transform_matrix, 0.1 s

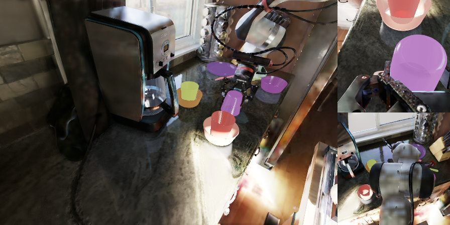R 446 -77 48, -13 78 -61, 99 16 0, 68. Camera 263 537 442, 51 -61 -61, -75 -66 2
matrix: -0.101 0.986 -0.130 0.446 0.605 0.165 0.779 -0.077 0.790 0.000 -0.613 0.048; gripper: 0.068

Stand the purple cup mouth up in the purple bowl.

matrix: -0.045 0.987 -0.157 0.449 0.733 0.140 0.666 -0.095 0.679 -0.085 -0.729 0.067; gripper: 0.028
